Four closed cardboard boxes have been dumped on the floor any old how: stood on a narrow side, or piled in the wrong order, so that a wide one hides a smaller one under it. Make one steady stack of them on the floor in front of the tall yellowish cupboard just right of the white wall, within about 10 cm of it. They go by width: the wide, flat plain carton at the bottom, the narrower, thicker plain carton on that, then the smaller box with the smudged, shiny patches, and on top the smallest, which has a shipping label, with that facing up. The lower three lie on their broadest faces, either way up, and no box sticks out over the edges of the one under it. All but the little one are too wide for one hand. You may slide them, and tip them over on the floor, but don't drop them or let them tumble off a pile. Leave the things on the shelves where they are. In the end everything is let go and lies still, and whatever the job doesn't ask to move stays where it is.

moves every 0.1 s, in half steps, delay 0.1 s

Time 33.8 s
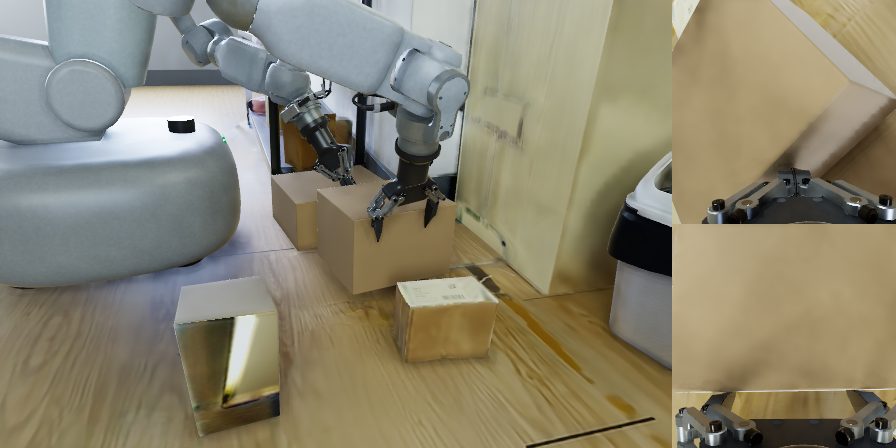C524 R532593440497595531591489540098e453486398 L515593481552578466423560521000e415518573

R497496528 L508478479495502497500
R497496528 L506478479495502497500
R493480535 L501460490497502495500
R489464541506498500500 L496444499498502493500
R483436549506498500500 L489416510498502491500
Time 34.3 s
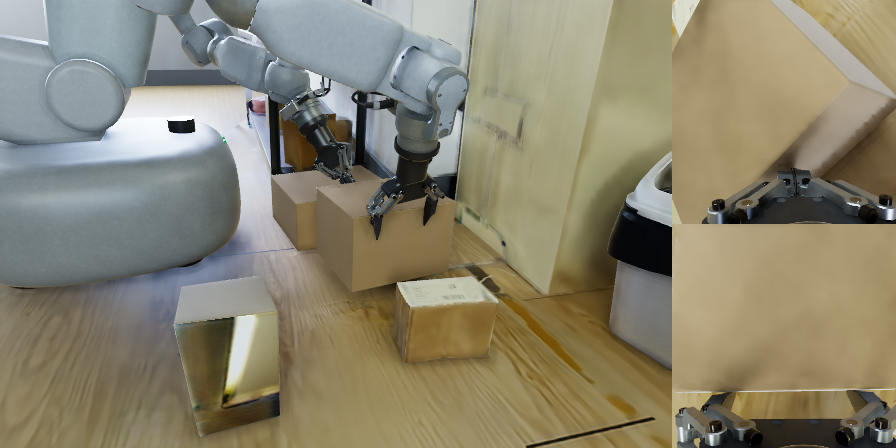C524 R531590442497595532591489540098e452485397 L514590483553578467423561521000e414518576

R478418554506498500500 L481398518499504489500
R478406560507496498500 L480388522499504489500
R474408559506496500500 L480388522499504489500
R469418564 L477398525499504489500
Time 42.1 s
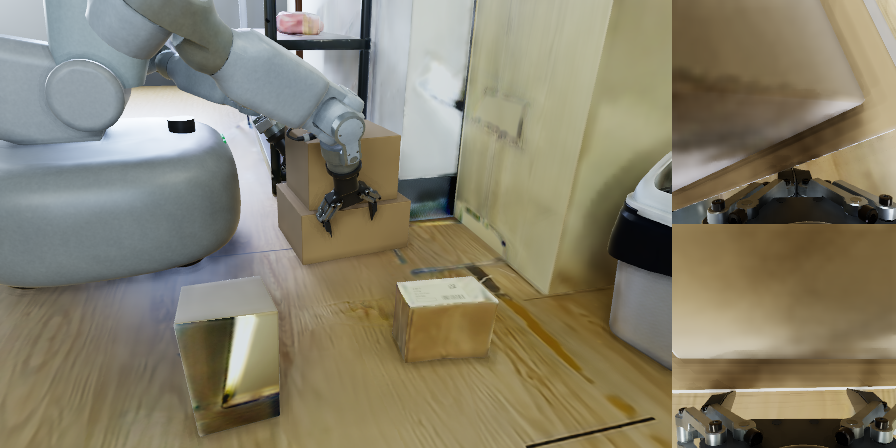C524 R511611482512591540590473535098e443498400 L492609534555583491417555502000e373526581

R508496461 L523488413494512498500
R510496461 L525488413495512497500
R513494458504502501500 L532488411497512495500e549502480
R511494468 L527488420497512495500e545500487
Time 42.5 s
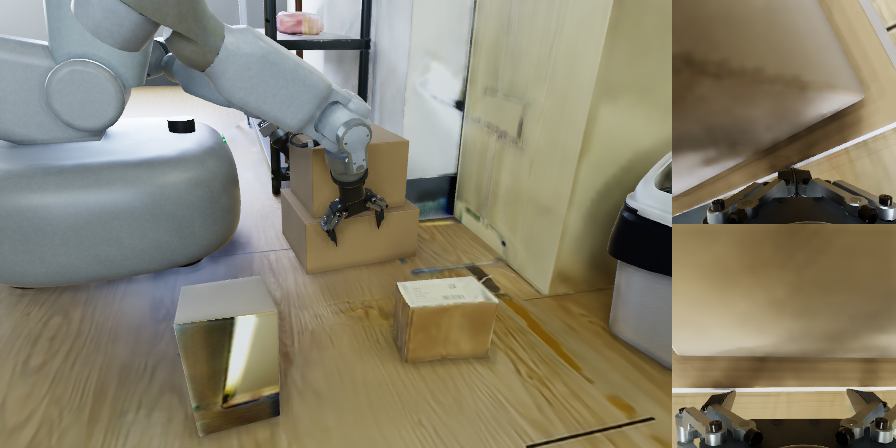C524 R515611469513591540591473532098e441495397 L497609522554583487417555507000e379527577

R517496474 L532486424496512493500
R527494476506502502500 L544488427496512491500
R543494472 L557486424497514487500
R548494482504502499500 L561484433500514484500e556492482
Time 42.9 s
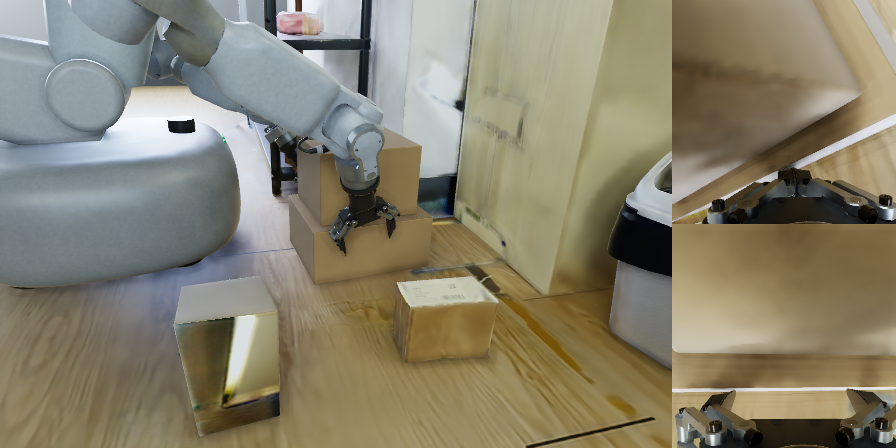C524 R521611459513591539591474531098e443494397 L505610512557580484420559512000e388527574

R558494501504502499500 L568486452501512482500e560490493
R563494512504504499500 L575486466501510480500
R566494526 L576488477502510478500
R558496532 L567488480501510480500
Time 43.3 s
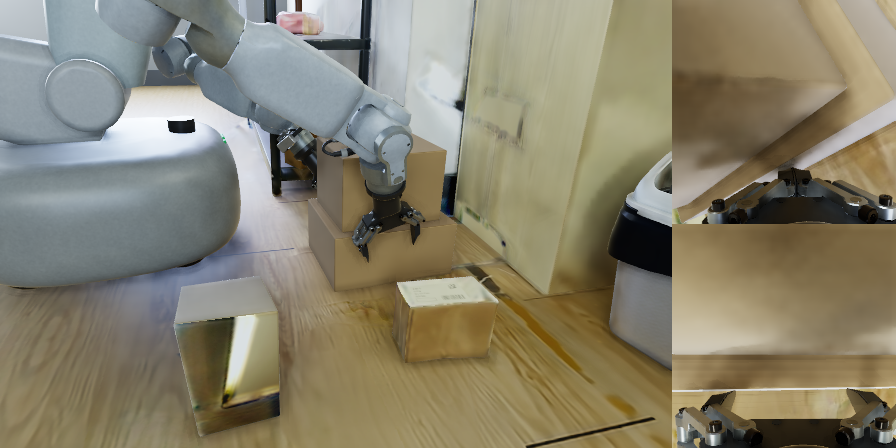C524 R533611455515591538592473528098e448495402 L518609509566573482429568518000e398525572

R547496533506500500500 L554490483503508482500e542488499
R536496534 L543490485502506484500e539488502
R529496532504500499500 L536488482502506486500
R524496533 L529488483501504490500
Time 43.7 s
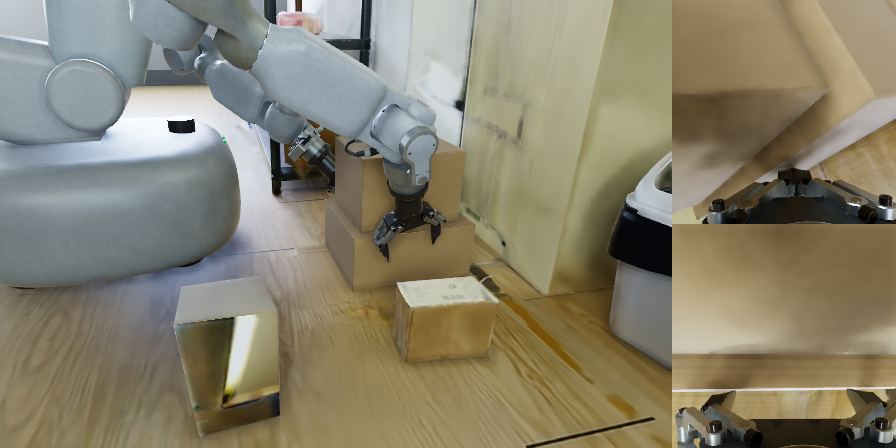C524 R541611456515591538593473527098e453496408 L527609509573566482437575522000e404524571

R519496530 L524488479498504491500
R517496529 L522488479498506491500
R513496528 L520488480498506491500e524490502
R513494528 L520488480500504492500e526490505
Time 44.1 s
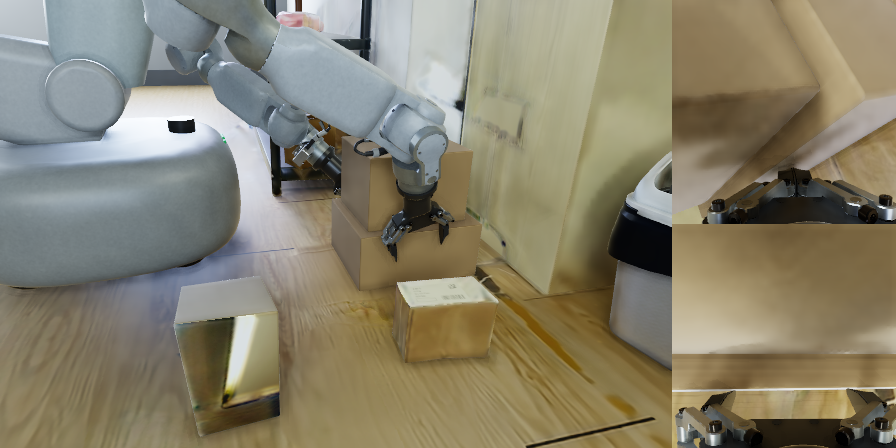C524 R545611456516591538593473527098e456497411 L531610510575563481441577523000e406523570

R513494530504500499500 L517486482500504492500
R515494531e507510522 L517486482500504492500
R511496530 L513486481498504493500
R507494529506498500500 L509486480
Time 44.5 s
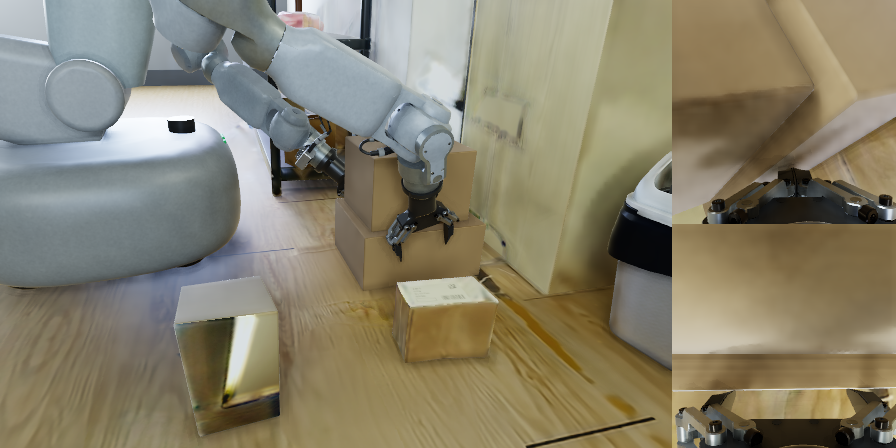C524 R547611456516591537593473526098e457497413 L533610510577561482444579525000e409522570

R501494527506498500500 L506486479e510496501
R501494527 L506486479e510496501
R501494527 L506486479
R501494527 L506486479
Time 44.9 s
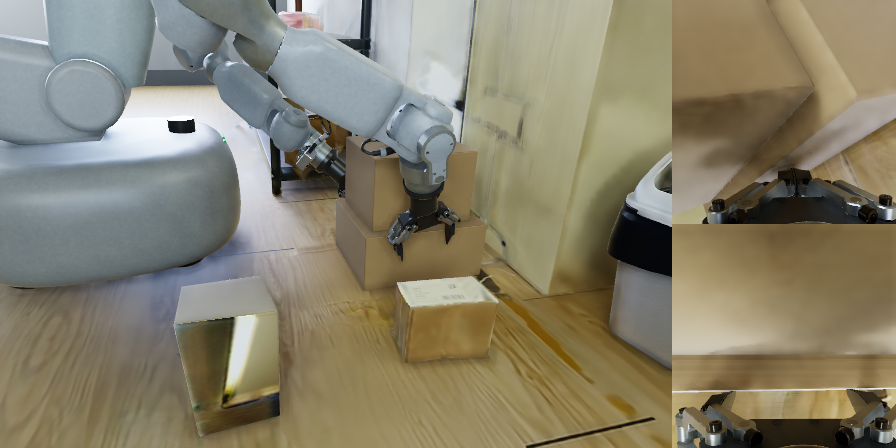C524 R547611456516591538593473526098e458498414 L533610510577561482444579524000e410521571

R501494527 L506486479
R500496525 L506486479
R500496525 L504486478
R500496525 L504486478
R500496525 L504486478
R500496525 L504486478
R500496525 L504486478
R500496525 L504486478
R500496525 L504486478
R500496525 L504486478
R500496525 L504486478
R500496515 L503492488
R501498504 L501496496
R503500495 L498498506
R505500483 L495500517
